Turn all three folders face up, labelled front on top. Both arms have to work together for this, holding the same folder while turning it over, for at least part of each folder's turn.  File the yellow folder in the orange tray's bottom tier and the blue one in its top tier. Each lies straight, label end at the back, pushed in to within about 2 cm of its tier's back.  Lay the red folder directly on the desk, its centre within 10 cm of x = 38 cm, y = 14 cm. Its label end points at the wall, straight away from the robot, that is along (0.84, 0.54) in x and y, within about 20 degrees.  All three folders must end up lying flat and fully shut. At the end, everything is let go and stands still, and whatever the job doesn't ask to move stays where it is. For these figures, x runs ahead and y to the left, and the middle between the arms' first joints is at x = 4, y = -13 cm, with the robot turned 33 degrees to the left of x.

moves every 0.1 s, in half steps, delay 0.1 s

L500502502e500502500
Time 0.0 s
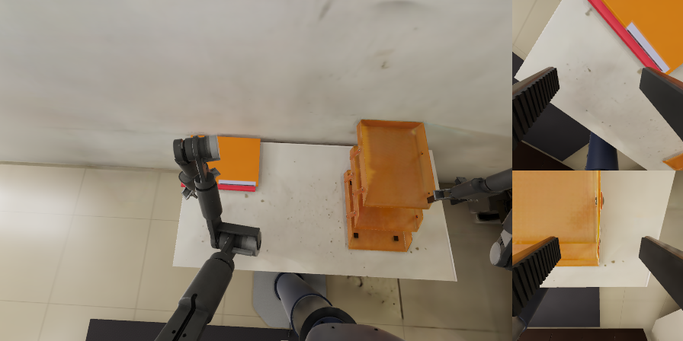C573 R662724286499600494600501494074e684696240 L448723298497600494576506564075e469699254

R504498502 L499502514504506500500e496502498
R504498502 L497510526508510502500e494506496
L496520534510514502500e492512492
L496526544512518501500e487514489
L496532552514522501500e485518487
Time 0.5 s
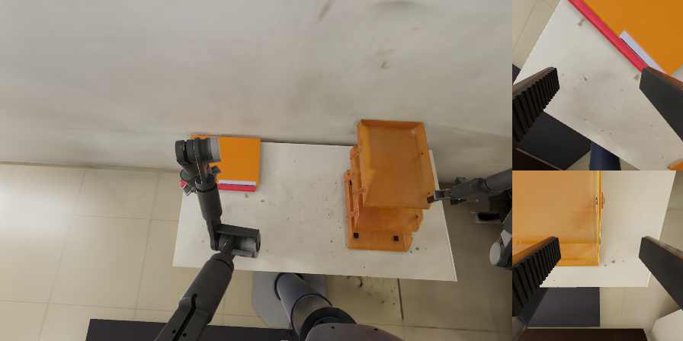C573 R662724286499600494600501494074e684696240 L448728303496600500580503559075e469702253

L499536560516526501500e483522483
L501542566518526501500e479524479
L505544568520528501500e477526477
L511546570520532501500e477528473
L517550573522534499500e475530469
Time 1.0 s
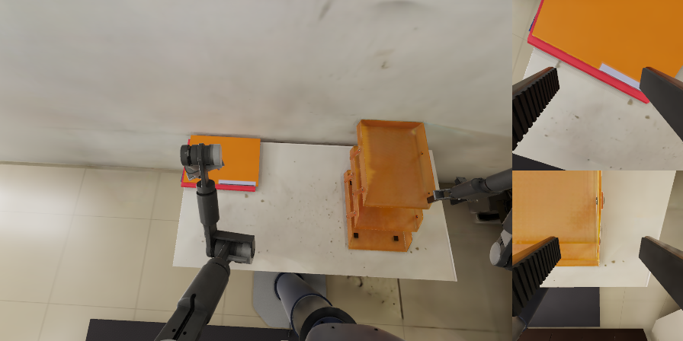C573 R662724286499600494600501494074e684696240 L448739321498598518592495538075e464708247

L523550573526532499500e473530467
L529550569526534499500e472532461
L537550564526534499500e470530461
L541548560526532497500e468530459
L544548552526532497500e468528457
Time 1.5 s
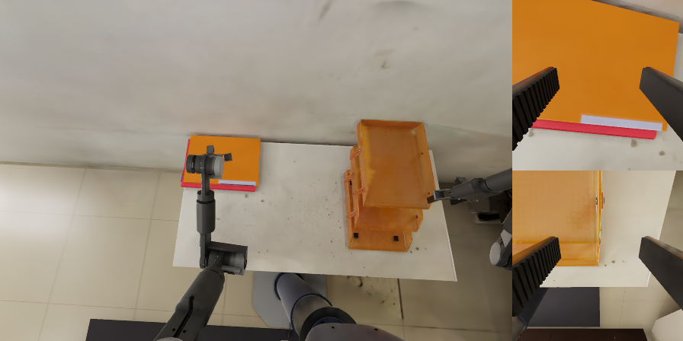C573 R662724286499600494600501494074e684696240 L455751340507592539599488509075e458715239

L546542546528530497500e468528455
L550540540530528497500e468528451
L549538532528526495500e468524451
L545534522528524495500e468522451
L539528516528520495500e468520451
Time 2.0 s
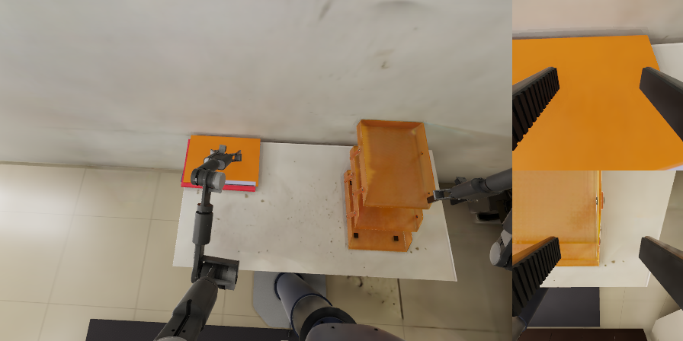C573 R662724286499600494600501494074e684696240 L469763354526575561596486476075e449723225

L536526510528516495500e468518449
L528520505528512495500e470516449
L522518499526510495500e470514451
L512516495524506495500e470510453
L506514492524504495500e472508455
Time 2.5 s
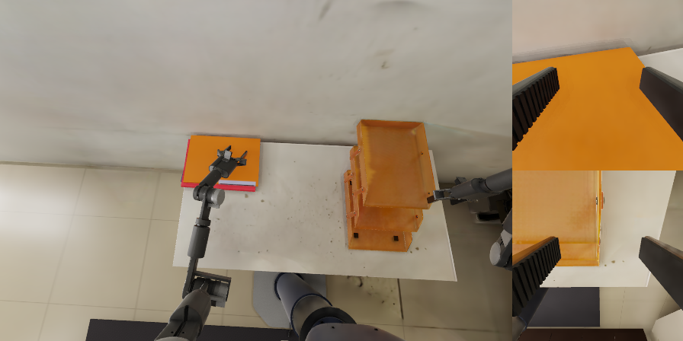C573 R662724286499600494600501494074e684696240 L475767357536557574592490463075e442727213

L499514488522502497500e474508457
L491512486518500499500e476506461
L489510484518498499500e476504463
L485506485516496497500e479502467
L483508483512496499500e481502471
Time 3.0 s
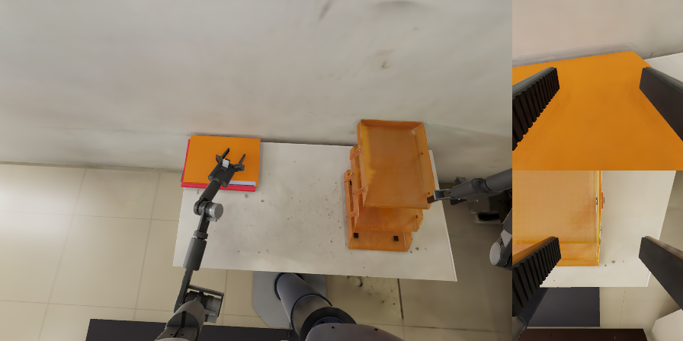C573 R662724286499600494600501494074e684696240 L473770355537538585592496462075e435729202

L483506487512496499500e485500477
L487504489510496500500e487500481
L488504491506496500500e489500484
L496502492506500502500e492500490
L500498496e494500496
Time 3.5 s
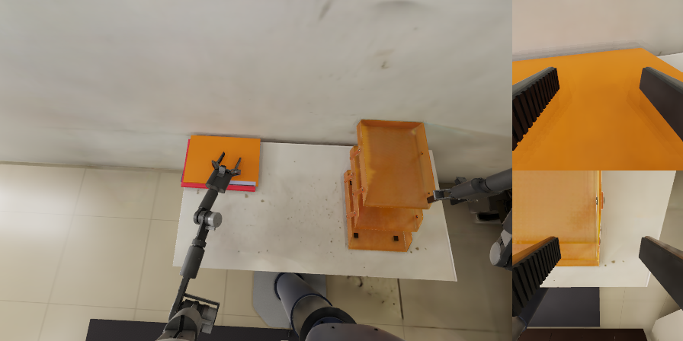C573 R662724286499600494600501494074e684696240 L468772352533530590594499466075e432729196

L502496500e498500500
L506494504
L506492504
L506492504
L506494502
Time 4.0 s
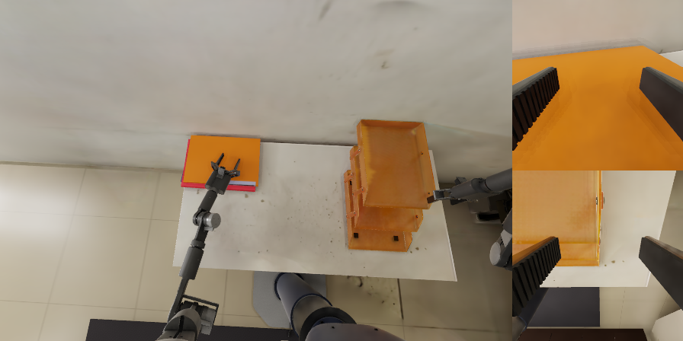C573 R662724286499600494600501494074e684696240 L467773351533530590594500466075e431729195

L504496502
L504496502
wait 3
L500502500
L500504500
L500506500
L500506500
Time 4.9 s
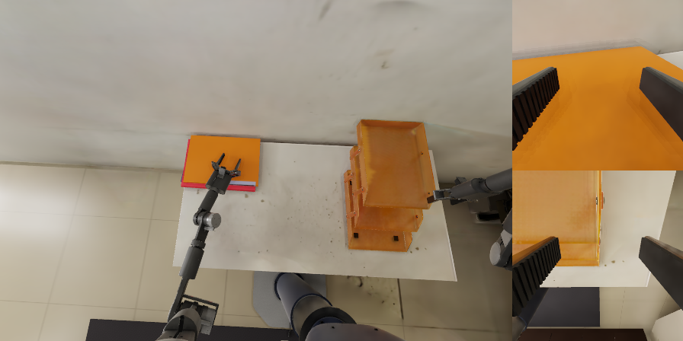C573 R662724286499600494600501494074e684696240 L468773351533529590594499465075e431729195

L500506500
L500504500
L500504500
L500506500
L500506500
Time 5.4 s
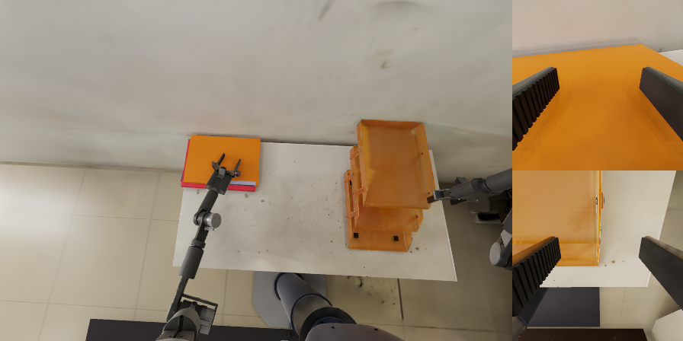C573 R662724286499600494600501494074e684696240 L468774351533529590594499465075e430729196

L500506500
L500506500
L500506500
L500504500
L500504500
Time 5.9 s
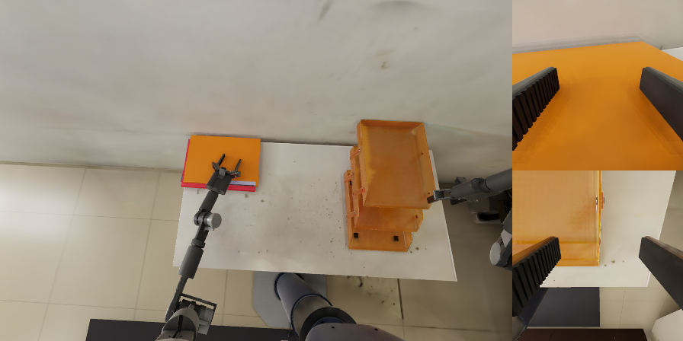C573 R662724286499600494600501494074e684696240 L468775351533529590594499465075e429729196

L500506500
L500506498
L500506498
L500500500
L500500500
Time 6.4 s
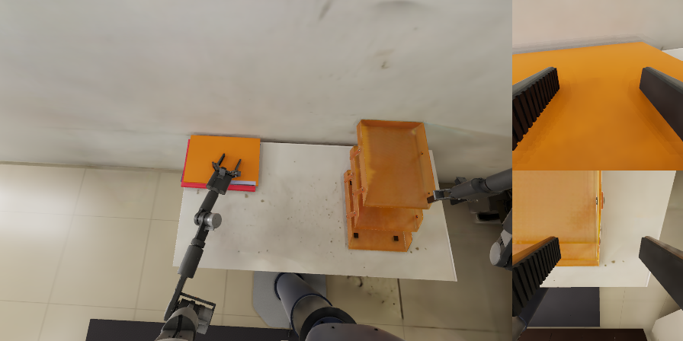C573 R662724286499600494600501494074e684696240 L468775352533529590594500466075e429728197

hold
hold
L500504500
L500508500
L492506490
L483504483
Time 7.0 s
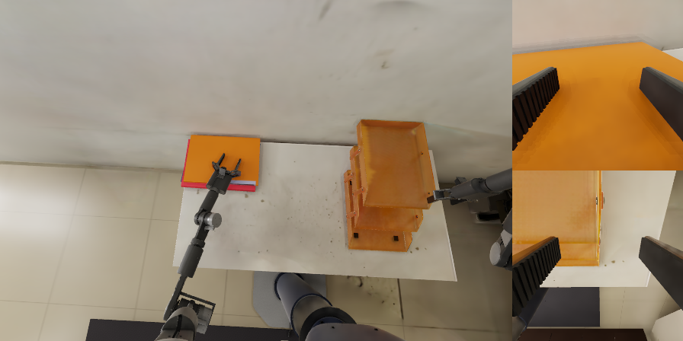C573 R662724286499600494600501494074e684696240 L467775352533528590594500466075e428728197

L479504477
L479504477
L479504477
L483506481
L483504481
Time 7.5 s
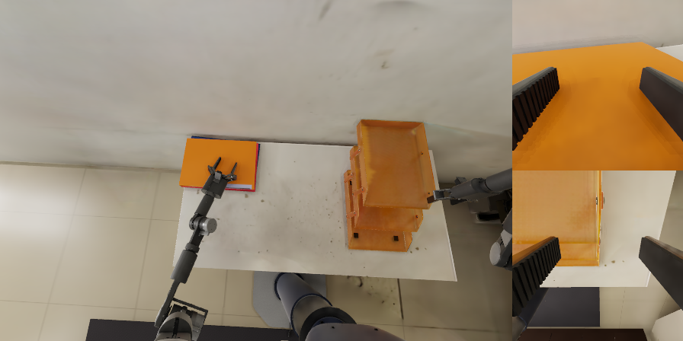C573 R662724286499600494600501494074e684696240 L463775347533528590594500466075e422727193

L481504479
L479506475
L479504475
L481504477
L483504483
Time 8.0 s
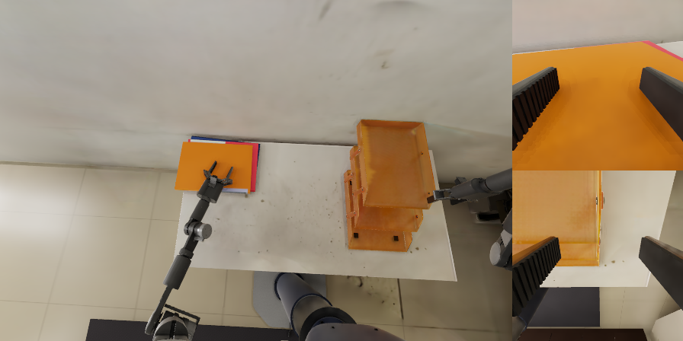C573 R662724286499600494600501494074e684696240 L458775342533528590594500466075e416725188

L483504481
L481504479
L479506477
L479504477
L479504477
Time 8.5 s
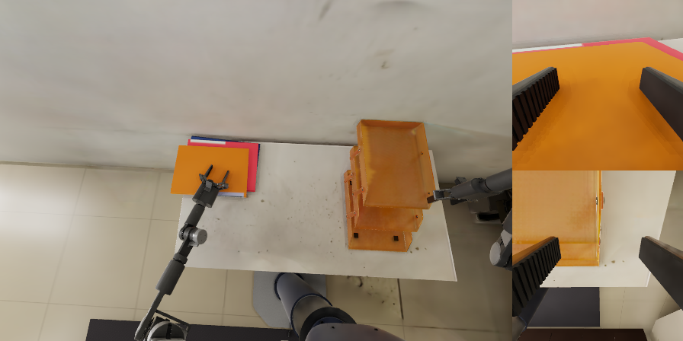C573 R662724286499600494600501494074e684696240 L453775337533528590594500466075e409721185

L483504481
L456480466509502516500
L428452451517506529500
L415446444517506533500
L415446442517506533500
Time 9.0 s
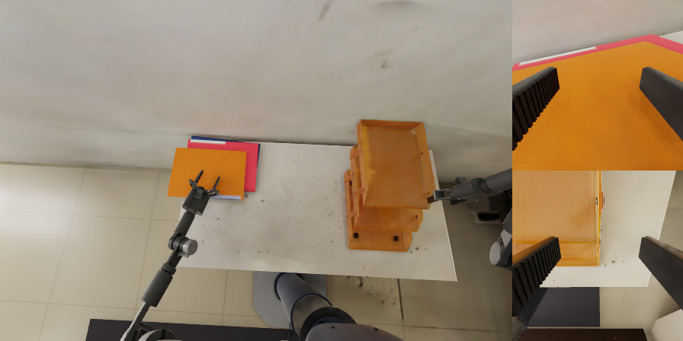C573 R662724286499600494600501494074e684696240 L441769328532526591592515464075e399714177

L417446442517506533500
L417450442516508535500
L417450442515508533500
L417448442517506533500e454428452
L452474464509504520500e481462467
